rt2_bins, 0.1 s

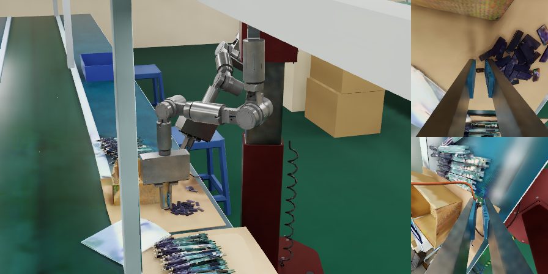R 264 -15 62, 43 22 -87, -70 -53 -48, 8. L 295 310 30, 0 0 -100, -95 -32 0, 13. Base. Camera 133 1939 845, 2 -94 -34, -100 -2 0

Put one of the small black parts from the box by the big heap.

0 128 128 128 128 128 128 247 127 128 126 128 128 128 219 128 128 128
